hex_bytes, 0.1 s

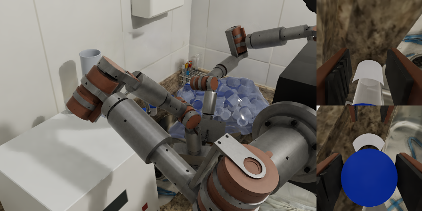R 160 755 832, -17 79 -59, -96 0 27, 45. L 136 770 754, 14 97 19, -96 8 26, 31. Camera 815, 0 53 85, 100 0 0

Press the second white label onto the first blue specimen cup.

800800800800800800775800800800800800800929
